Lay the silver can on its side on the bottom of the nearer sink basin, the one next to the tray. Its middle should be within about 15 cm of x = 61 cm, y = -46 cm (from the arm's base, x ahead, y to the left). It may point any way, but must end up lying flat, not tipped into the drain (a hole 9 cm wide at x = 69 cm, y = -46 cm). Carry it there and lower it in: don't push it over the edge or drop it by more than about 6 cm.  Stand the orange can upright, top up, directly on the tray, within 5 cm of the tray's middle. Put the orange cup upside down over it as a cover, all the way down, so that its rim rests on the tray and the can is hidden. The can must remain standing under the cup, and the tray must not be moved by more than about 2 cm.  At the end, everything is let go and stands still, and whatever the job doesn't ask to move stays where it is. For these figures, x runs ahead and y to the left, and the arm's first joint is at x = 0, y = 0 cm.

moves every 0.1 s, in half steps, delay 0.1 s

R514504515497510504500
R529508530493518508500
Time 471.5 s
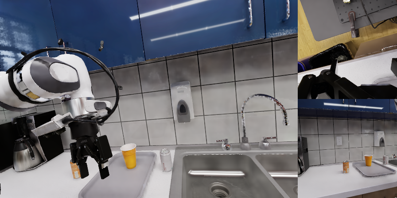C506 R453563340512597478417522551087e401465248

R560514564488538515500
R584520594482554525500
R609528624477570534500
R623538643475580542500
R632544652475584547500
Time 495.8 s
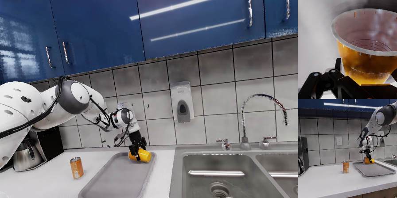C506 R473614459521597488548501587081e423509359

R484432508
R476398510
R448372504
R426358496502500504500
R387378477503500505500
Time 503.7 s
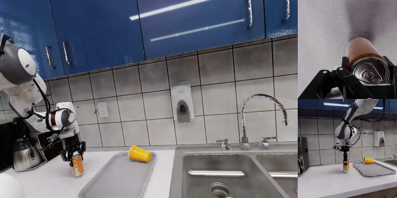C506 R382598443499600501549500587059e399479337

R683444466
R699472458
R700488456
R693494459
R678494465
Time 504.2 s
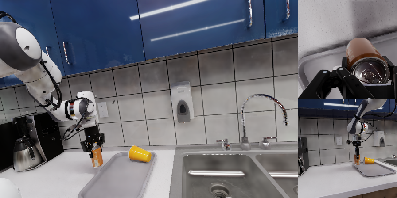C506 R415590439499600499549501587059e410472332

R668496472
R637508479
R612522485
R566532493
R535538502
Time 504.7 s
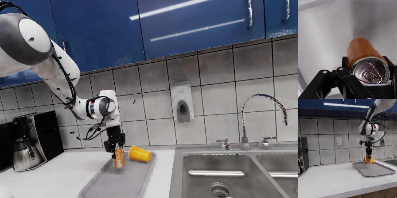C506 R444593433499600499549502587059e418472332

R514528509
R504516512
R502504512
R502498512
R500496513
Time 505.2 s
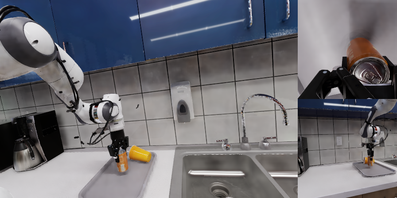C506 R447597432500600498549502587059e419473334

R502496512
R502496512
R501496511
R500496509
R501498506
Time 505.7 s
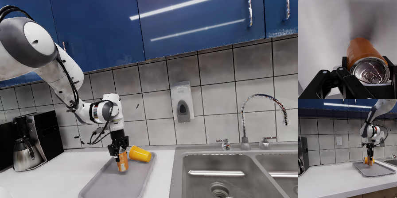C506 R447597433500600500549501587059e419473334

R500500504
hold
R502504499
R504502498
hold
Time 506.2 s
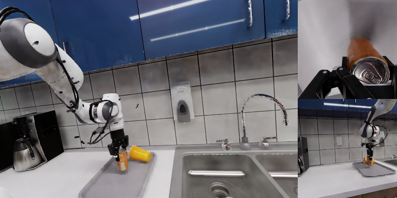C506 R447597434500600500548500588059e419473334

hold
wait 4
R498508496
R498516496
R498524496
R499530498
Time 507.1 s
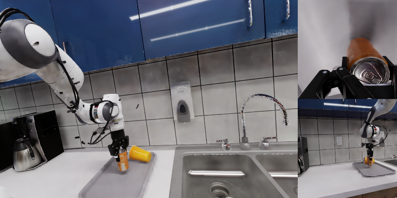C506 R448598434500600499549500587059e418474335

R500530500
R499528503
R501522506
R500518509
R500512509
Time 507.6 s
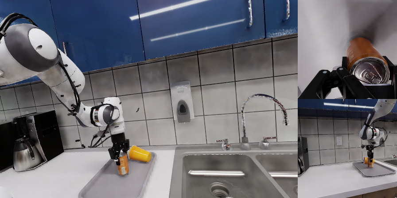C506 R447602433500600497549502587059e418475336

R500508509
R500504509
R498504510
R499504507
R499504503
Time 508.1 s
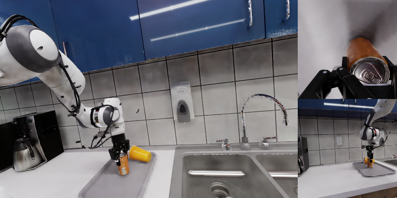C506 R448603434500600499549501587059e418476337

hold
hold
R501502497
R502502495
R500502496
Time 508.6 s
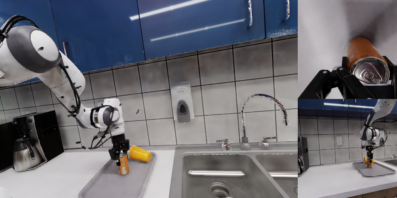C506 R447603434500600499548500588059e418476337

R500502496
R500502496
R500502496
R500502496
R500502496500500500530
R500500496500500500530
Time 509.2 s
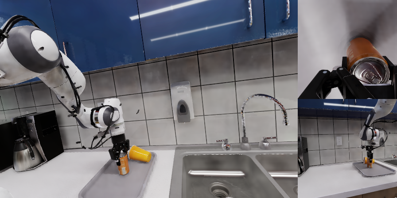C506 R447603434500600500549500587059e419476337

R500484496500500500530
R499466498500500500521
R500422500500500500512
R499384498
R536370513506500515500
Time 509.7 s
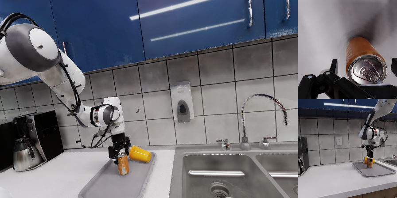C506 R447600435500600501549499587088e420475336

R575370527513500529500
R620410549522500547500
R648452565528498560500
R649492579531496565500
R637522591533494568500
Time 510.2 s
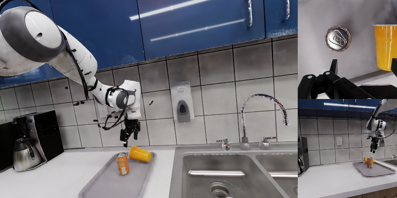C506 R464581440477596516550498586088e430473331

R597546592529494561500
R564558589527494556500
R526556572519494542500
R501548558515492533500
R490526541508492520500
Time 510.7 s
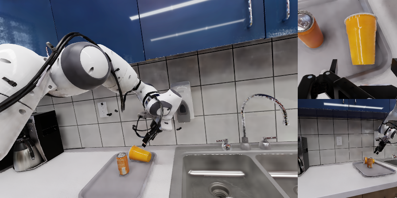C506 R482589450446578533551499586088e450489340

R486508530502494512500
R489496522499494507500
R489490514498496505500
R491492509498496505500
R492496506496496505500
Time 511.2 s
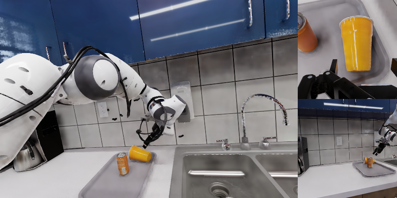C506 R482591454442573535549498587088e454495343

R496500505496498505500
R499504503
R503506501
R502504499
hold
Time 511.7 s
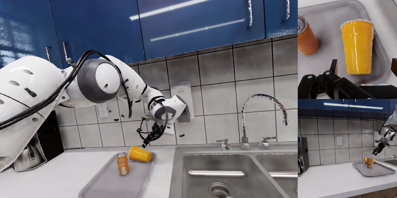C506 R481591455439572533548500588088e455497343

hold
hold
hold
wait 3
R496512497
R496524500
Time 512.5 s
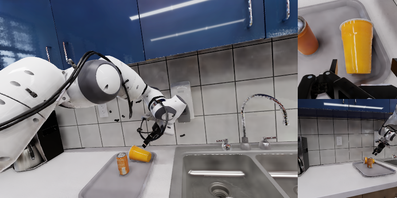C506 R481591455439572533548501587088e455498344

R490550503
R486576507
R479592515
R474598524
R469588532505502497500
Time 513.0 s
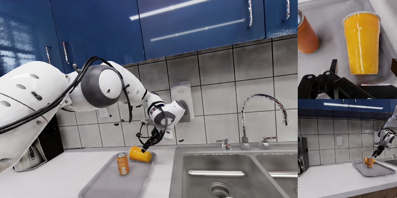C506 R478600454439573530548504588088e455501346

R469574536507502496500
R474556536510502497500
R479544533510502497500
R488530529510502497500
R493522526508502498500
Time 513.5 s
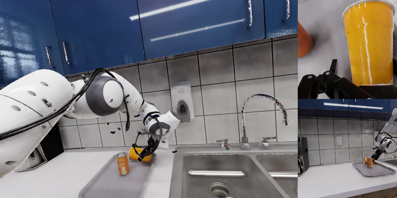C506 R471612457439573530548504588088e453506349

R500514522508502498500
R504510521508502498500
R506508520508502498500
R506508520508502498500
R505508518508502498500
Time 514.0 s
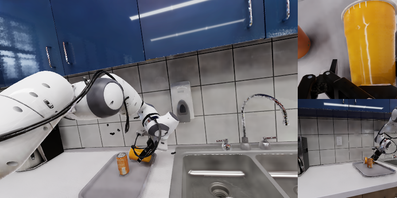C506 R470614458439574530548504588088e453507350

R503508514506502499500
R503504510
R503502505
R503498501
R504496498
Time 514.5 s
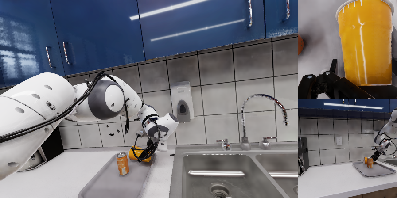C506 R471615461440573532549501587088e453509351

R501496497
hold
hold
hold
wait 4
R501498497500500500460
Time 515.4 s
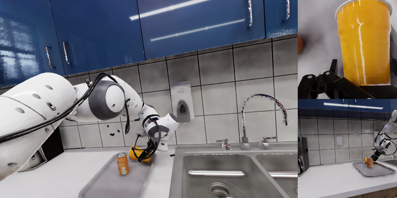C506 R471615461440573533549501587088e454509350

R501498497500500500460
R501498497500500500460
R501498497500500500460
R498498496500500500460
R498498496500500500460
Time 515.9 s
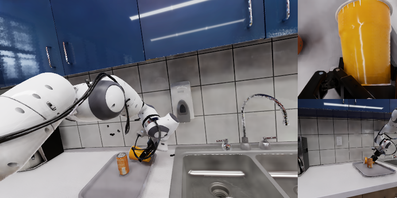C506 R471614461440573533549501587067e454508350

R500484496498500496460
R500472496497500495490
R504438494487500480490
R505412488480500465490
R510398484466500443490
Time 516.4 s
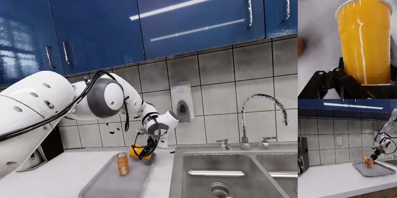C506 R472610461442575533549499587067e452506350

R510394479456502428490
R513398477452504417490
R517404476452504415490
R524410476453504414490
R529412474453504414490
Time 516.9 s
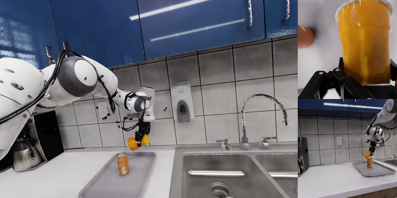C506 R474590459481598510547500588067e435494350

R533410476452504415490
R534406483451504413490
R522406482452504412490
R511410481453504409490
R471426461456502410490
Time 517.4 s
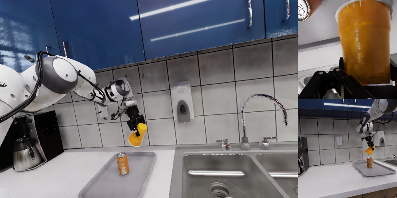C506 R477573453529594481548503588067e420494352

R434436442459502411490
R404456428466500425490
R387472416474500441490
R400484419483500459490
R419488420490500472490
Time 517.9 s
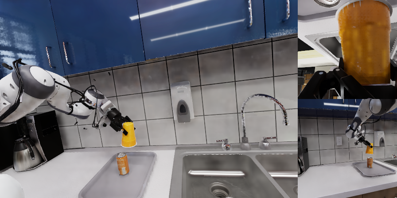C506 R462566442565566462548502588067e401497352

R446486435495502482490
R464482449499502489490
R480480465501500493490
R491478478501500493490
R496478488501500493490
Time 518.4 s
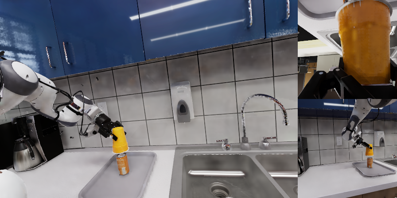C506 R453567433570559459549502587067e393493347

R497480495502498495490
R496480497501498493490
R495480498502498495490
R493484499
R495488498
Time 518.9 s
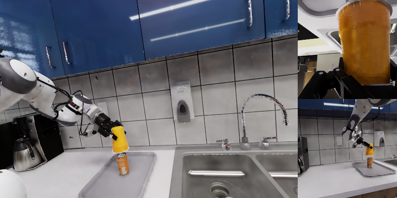C506 R453566432571558460549501587067e393492346

R496494497
hold
hold
hold
hold
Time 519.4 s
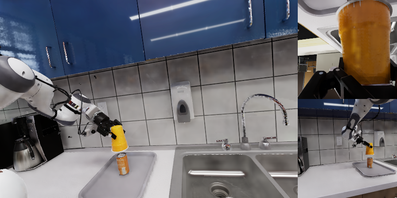C506 R452564432571558460549500587067e392491345

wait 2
R501516502
R501530502
R501558502
R503582505
R505602511
R510612515
R510612515
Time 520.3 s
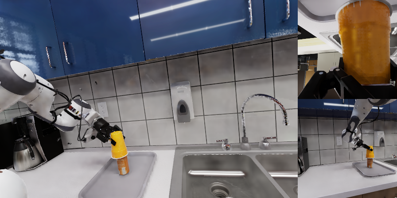C506 R451573430572556459549501587067e392493347

R508608516
R506598517
R504590516
R503580514505502504490
R503574514503502505490
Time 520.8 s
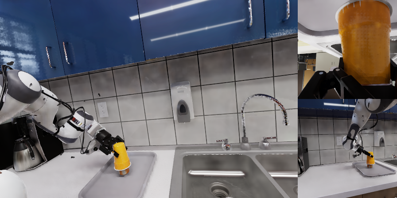C506 R452589430573555459548500588067e391499350

R504566516503502505490
R504560516504502507490
R503550519505502506490
R503542519505502506490
R501534520505502506490
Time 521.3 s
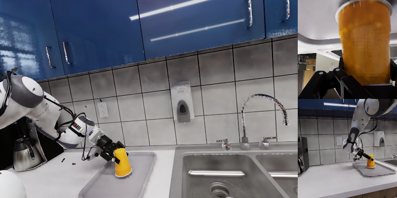C506 R452596429573555459548501588067e391502352

R501528520505502506490
R503526519504502507490
R503526519504502507490
R503524519504502507490
R504522516
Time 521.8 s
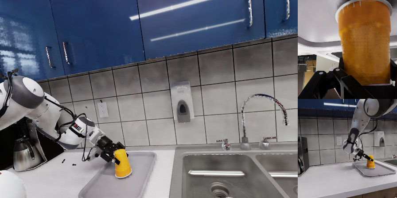C506 R452598430572556459549500587067e391503352

R503514514
R502508508
R500504504
hold
hold
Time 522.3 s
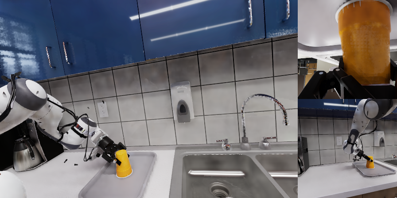C506 R452600432571558460549500587067e392505354

hold
hold
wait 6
R497502499500500500521
R497502499500500500521
R488494504500500500521
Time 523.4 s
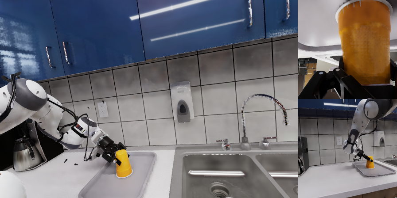C506 R452600432571558460549501587071e392505354

R483480511501498497513
R464452523502498499505
R446426530503500501500
R435398531505502506500
R431380529508502512500
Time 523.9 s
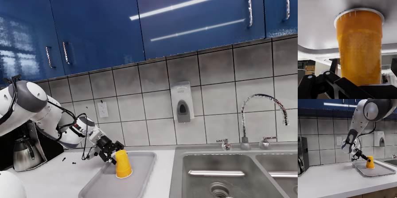C506 R447598436570560462548501588088e391506354

R442376519508504516500
R454378508509504518500
R470398498508504516500
R479418490505504513500
R489444483502504508500
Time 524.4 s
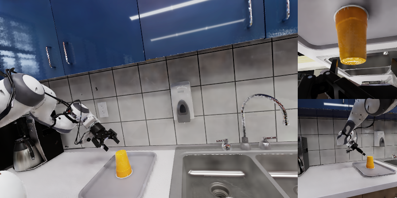C506 R438583443564569467547499588088e392501352

R495464478500506504500
R499474476
R501478475
R502476477
R502476477
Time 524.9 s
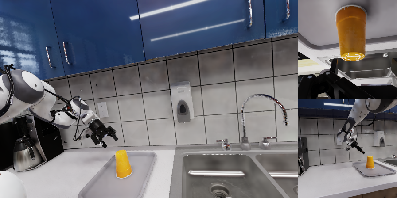C506 R437580443562571467547500588088e393498350

R501476479
R501480484
R501488488
R503494492
R504500495
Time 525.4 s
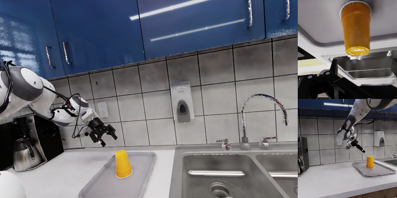C506 R436577440560572465549501587088e393496349

R504502500
R504502503
R503502505
R501500506
R501500506
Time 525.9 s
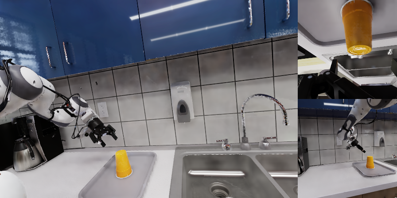C506 R437577439561571465550501587088e393495349

R501500506
R501502506
R501502506
R501502506
R501502506
R501502506
R500500504
R500500504
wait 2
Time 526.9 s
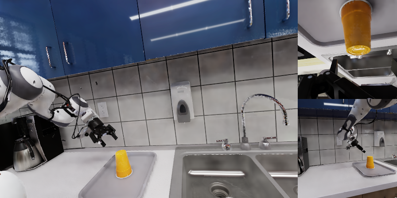C506 R437577440561571465549500587088e393495349

hold
hold
hold
hold
hold
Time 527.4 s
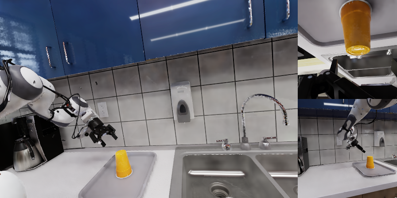C506 R437577440561571466549500587088e393495349

done
